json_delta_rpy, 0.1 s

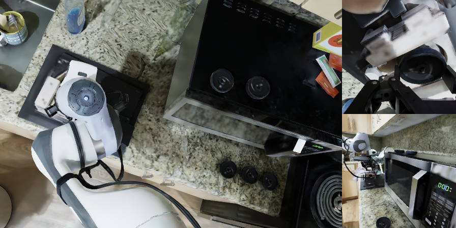R 696 275 90, 25 16 -95, -55 83 0, 62. Camera 452 208 1006, 21 -25 -95, -5 -97 24

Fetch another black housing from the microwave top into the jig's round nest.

{"arm": {"grip": 0.25}}
